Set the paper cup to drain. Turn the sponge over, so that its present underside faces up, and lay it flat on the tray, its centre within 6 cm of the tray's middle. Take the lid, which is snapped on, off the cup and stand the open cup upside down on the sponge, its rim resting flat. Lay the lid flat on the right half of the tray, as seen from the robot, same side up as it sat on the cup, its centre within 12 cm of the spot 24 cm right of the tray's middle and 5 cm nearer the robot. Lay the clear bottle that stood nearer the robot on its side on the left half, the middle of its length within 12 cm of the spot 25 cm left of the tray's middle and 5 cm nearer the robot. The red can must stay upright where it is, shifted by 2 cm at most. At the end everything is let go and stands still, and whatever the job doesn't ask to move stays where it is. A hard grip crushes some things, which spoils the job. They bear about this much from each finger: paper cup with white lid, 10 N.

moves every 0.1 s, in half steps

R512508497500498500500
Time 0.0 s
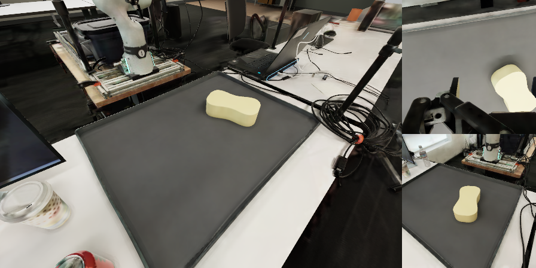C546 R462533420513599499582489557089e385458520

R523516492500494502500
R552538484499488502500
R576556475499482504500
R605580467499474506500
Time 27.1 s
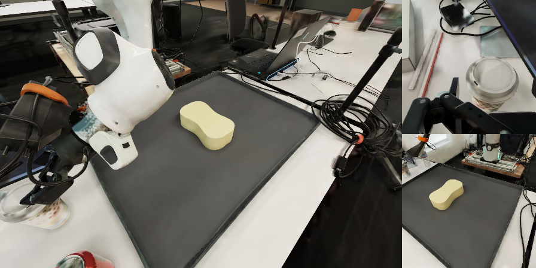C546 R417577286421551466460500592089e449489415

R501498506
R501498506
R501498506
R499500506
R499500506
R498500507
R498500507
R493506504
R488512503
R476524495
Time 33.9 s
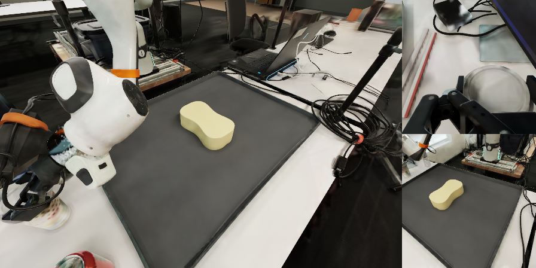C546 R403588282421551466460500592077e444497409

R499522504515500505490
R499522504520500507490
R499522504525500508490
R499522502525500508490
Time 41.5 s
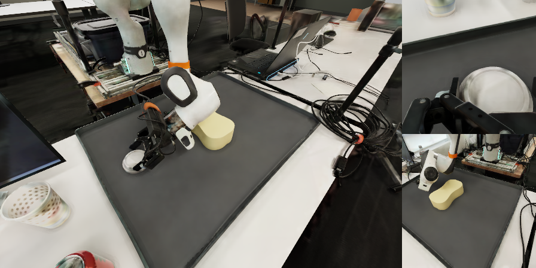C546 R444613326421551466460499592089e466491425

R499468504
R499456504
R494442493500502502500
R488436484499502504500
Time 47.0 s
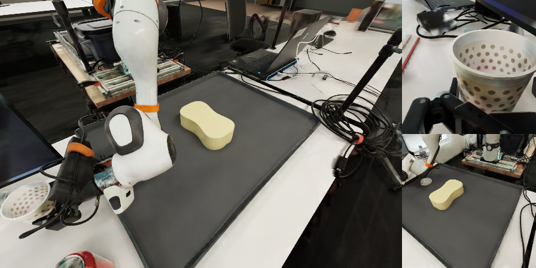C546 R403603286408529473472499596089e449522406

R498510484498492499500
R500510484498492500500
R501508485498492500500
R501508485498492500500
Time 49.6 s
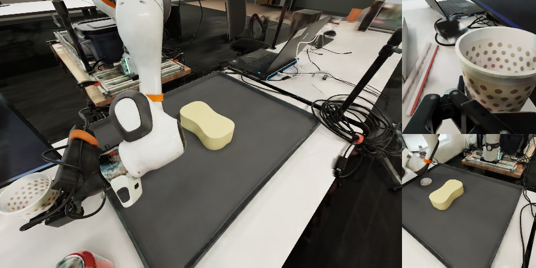C546 R413591283410529467466503594075e452514408

R518448539507506502500
R500472535509506502500
R491486529509504502500
R488488526509504502500
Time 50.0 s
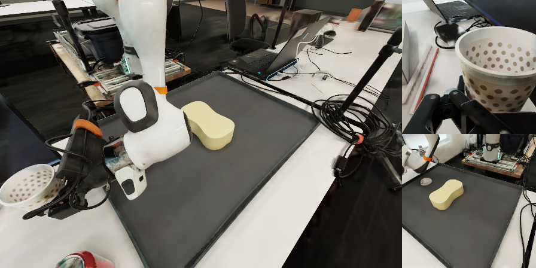C546 R415588285410529467467503594075e454510410

R491488521507504502500
R494486518507504502500
R497484515507504502500
R499488513
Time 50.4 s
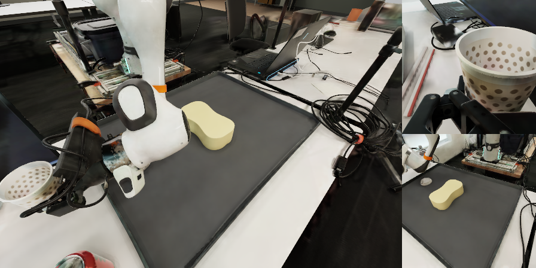C546 R414587286409529469468500595075e454509410

R502494510
R501500506
R501504504
R500506500
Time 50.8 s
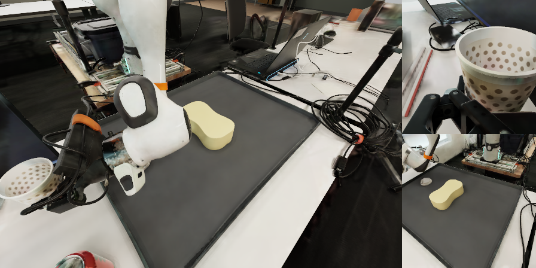C546 R414586288409529470468499595075e455508411

R500504498
R500504498
R500504498
R500504498
R500504498
R499502496
R499502496
R509498504493502498500
R521492511489502497500
R553478531475506492500
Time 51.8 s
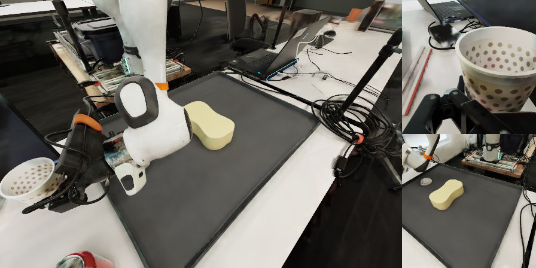C546 R415586288409529470469501595075e456507411

R578464549464510488500
R605452576451516485500
R619446593442520481500
R615450602428522476500
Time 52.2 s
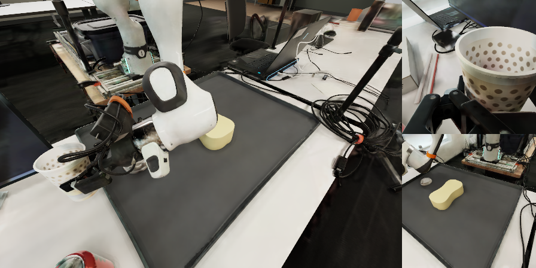C546 R431581296409529470477525594075e462502417

R605458602422526474500
R584468601413528472500
R570474596407530471500
R564478594402532470500
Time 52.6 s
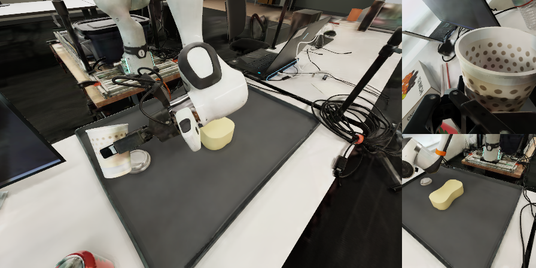C546 R448577310409530470496564576075e470495427

R563478592400532469500
R565478589400532469500
R567476589400532469500
R568478586399528467500
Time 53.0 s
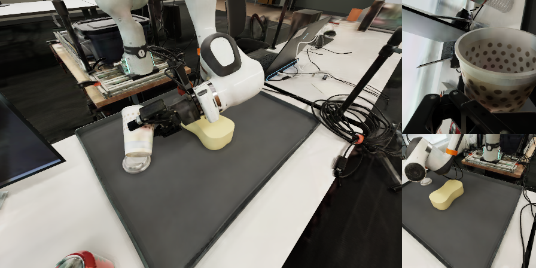C546 R461576323410530470519591536075e476492436

R567478583397524465500
R565482581397516465500
R562484580397510463500
R562488578397500463500
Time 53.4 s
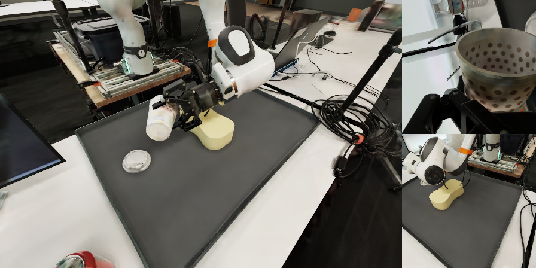C546 R473575335412529463536592486075e482489447

R563492573397492463500
R563494567395486464500
R562494563395484464500
R563494559395482464500
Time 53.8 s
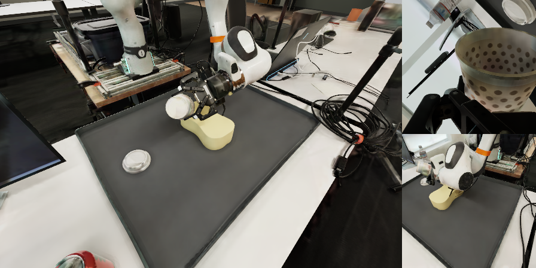C546 R484576349417520448551566445075e487487461

R566492554395482466500
R569496547398482469500
R570496543401484472500
R564502534415486479500
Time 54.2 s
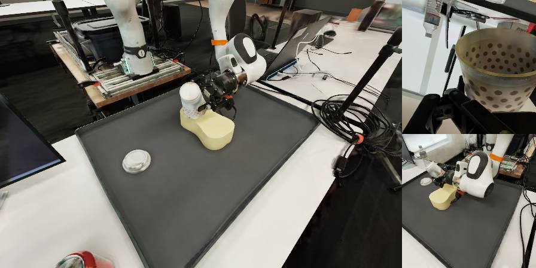C546 R493578360423507437562526426075e492493473

R563508524428488484500
R554518512448492490500
R546526501463494492500
R535526494476496495500
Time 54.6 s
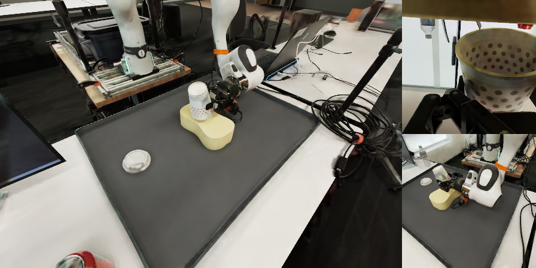C546 R499582365425497434566506425075e496503478

R528524489483496496500
R524518490487498497500
R521514493489498497500
R521508493489498497500
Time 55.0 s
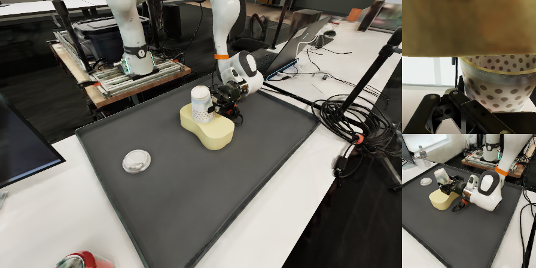C546 R501586366425495434566504425075e497508478

R519508491491498496500
R516504490493498496500
R514502488493498496500
R512500489493498496500
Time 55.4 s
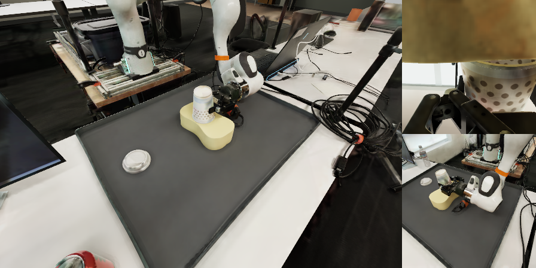C546 R501586366426494434566504425075e497509478

R512500489493498496500
R512500489493498498500
R512500489493500498500
R508500492
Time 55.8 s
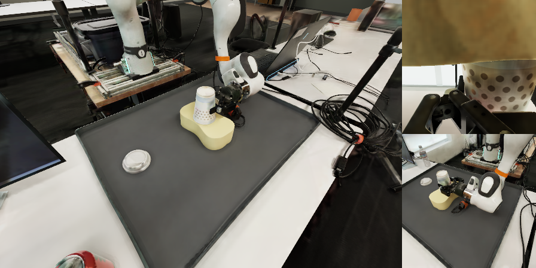C546 R502587365426494433567501425075e497510478

R505498495
hold
hold
hold
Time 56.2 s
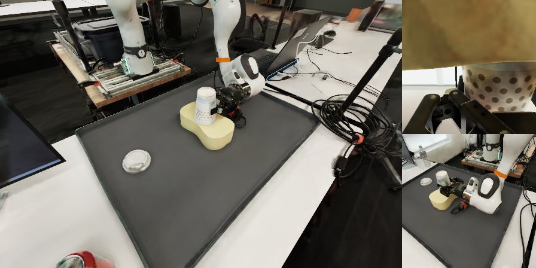C546 R503587364426493434567500425075e497511477

hold
hold
R499498502500500500514
R499498502500500500514
R500498502500500500512
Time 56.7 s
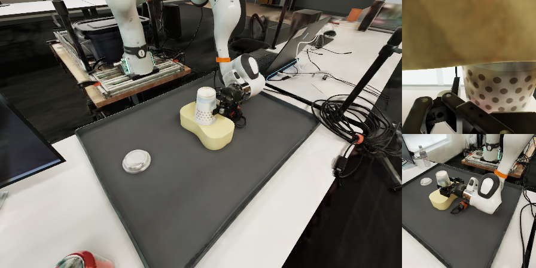C546 R503587364425493434566500425088e497511477

hold
R503496505
R508494506
R516488515
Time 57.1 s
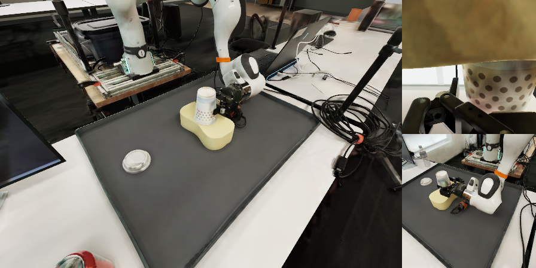C546 R503586365425493434566500425089e497511478

R524482523
R535472535
R544464545
R546450555506502499500
